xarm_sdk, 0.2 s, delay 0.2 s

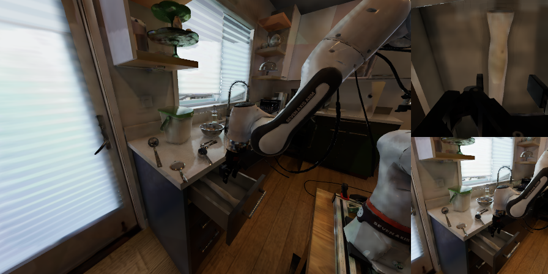R 476 142 -22, 10 -3 -99, 16 99 -2, 58. Camera 234 582 377, 62 -69 -37, -74 -67 1
arm.set_servo_cartesian([476.1, 142.0, -22.0, -179.1, 6.1, 170.6])
arm.set_gripper_position(554)

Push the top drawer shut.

arm.set_servo_cartesian([330.4, 136.8, 0.3, -169.2, -1.9, 177.1])
arm.set_gripper_position(555)
